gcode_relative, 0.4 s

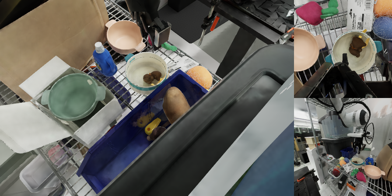R 706 -59 167, -12 7 -99, 15 99 5, 47. Camera 938 208 546, -28 -35 -89, -76 65 -1

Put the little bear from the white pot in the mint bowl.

G91 G1 X2.7 Y4.7 Z-49.1 A1.2 B5.3 C-14.5 S46.4
